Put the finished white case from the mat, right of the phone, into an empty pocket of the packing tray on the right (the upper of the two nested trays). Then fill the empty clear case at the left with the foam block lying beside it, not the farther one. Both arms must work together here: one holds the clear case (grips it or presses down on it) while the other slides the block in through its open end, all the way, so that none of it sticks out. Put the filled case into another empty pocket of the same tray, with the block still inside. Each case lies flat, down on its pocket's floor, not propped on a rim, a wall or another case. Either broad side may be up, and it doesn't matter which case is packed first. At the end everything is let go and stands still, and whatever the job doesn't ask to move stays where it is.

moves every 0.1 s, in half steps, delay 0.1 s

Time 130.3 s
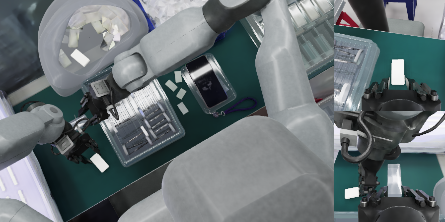C581 R439809287446577467448500585031e548694340 L448832260534590473427507432030e402684246

L500500500500500500494
hold
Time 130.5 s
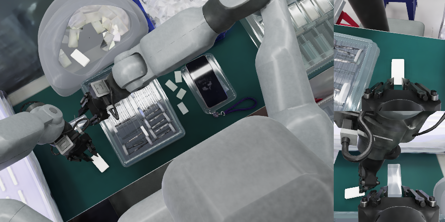C581 R439809287446577467448500585031e548694340 L448832260534590474428507431019e402684245

hold
L494482490
L489466479
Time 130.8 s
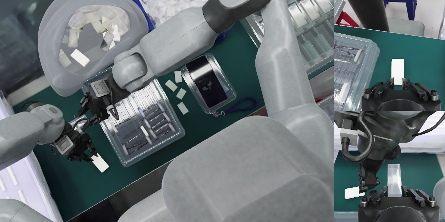C581 R439809287446577467448500585031e548694340 L448831260534590474428507431019e402683245

L481438484500496500500
L479418492498492499500
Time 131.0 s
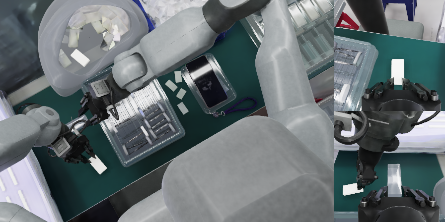C581 R439809287446577467448500585031e548694340 L446827258534590474428507431019e401679242

L464436509500466500500
L453464516500440500500
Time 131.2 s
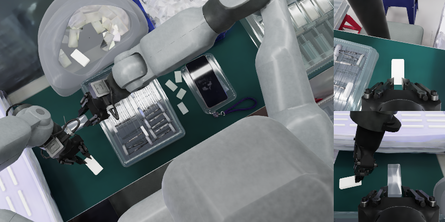C581 R439809287446577467448500585031e548694340 L444819259536590476433507426019e399673237

L441482513499432502500e468496406
L437484520499432502500e470500405
